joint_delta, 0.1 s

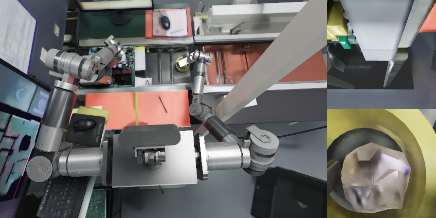R joints 144 -112 -50 -51 -34 71 -37, 679 -210 53, 38 8 -92, 37 -93 7, 66. L joints 164 -108 -85 -56 34 -66 -125, 523 362 220, 1 68 -74, -100 0 -1, 79. Camera -28 -38 1248, 29 0 -96, -4 -100 -1

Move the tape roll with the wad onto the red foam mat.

R479494397430533560500460 L500500500500500500500501
